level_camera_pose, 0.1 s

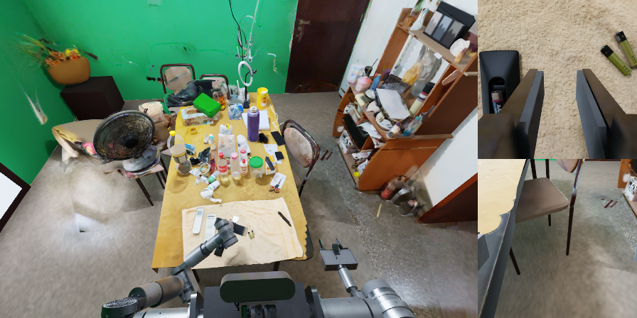R 451 1194 451, -2 38 92, 100 -1 3, 80. L -38 1154 512, 17 92 35, 93 -3 -37, 17. Camera 1266, -2 75 66, 100 2 0
R613798363498538592600499503080 L491789378517592535593497463017

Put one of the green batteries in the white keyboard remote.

R613799362498538592600499503080 L497794379516595526593494465016
